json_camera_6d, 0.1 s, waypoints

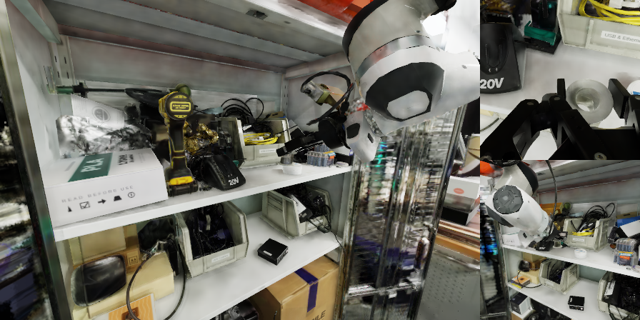R 124 -23 525, -64 30 71, 70 -14 70, 46. Camera 490, 1 -98 -21
{"arm": {"position": [0.124, -0.023, 0.525], "rotation": [-0.311, -0.942, 0.123, 0.704, -0.142, 0.696], "gripper": 0.046}}

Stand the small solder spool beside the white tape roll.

{"arm": {"position": [0.084, 0.009, 0.586], "rotation": [-0.306, -0.940, 0.150, 0.734, -0.132, 0.666], "gripper": 0.006}}
